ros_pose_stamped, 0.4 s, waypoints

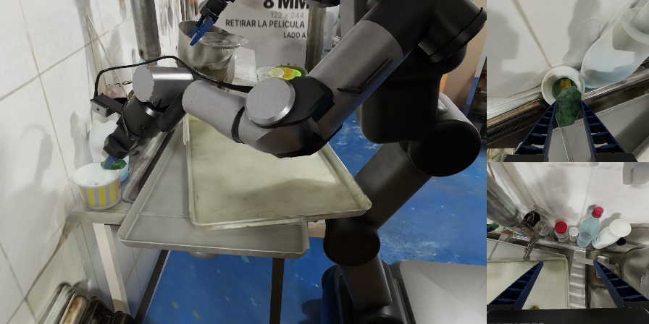R 497 -324 463, 59 16 -79, 26 -97 -1, 100. L 588 138 282, 63 -18 -75, -28 -96 -1, 43. Camera 190 879 748, 11 -85 -51, -99 -12 0
right_pose: {position: {x: 0.4975, y: -0.3236, z: 0.4629}, orientation: {x: -0.938, y: -0.122, z: -0.322, w: 0.045}}
right_gripper: {position: 0.1002}
left_pose: {position: {x: 0.5879, y: 0.1378, z: 0.2822}, orientation: {x: 0.927, y: -0.132, z: 0.349, w: 0.046}}
left_gripper: {position: 0.0433}

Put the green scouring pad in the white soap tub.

right_pose: {position: {x: 0.4973, y: -0.3234, z: 0.4626}, orientation: {x: -0.938, y: -0.122, z: -0.322, w: 0.044}}
right_gripper: {position: 0.1006}
left_pose: {position: {x: 0.6207, y: 0.1411, z: 0.2829}, orientation: {x: 0.927, y: -0.120, z: 0.353, w: 0.047}}
left_gripper: {position: 0.0268}
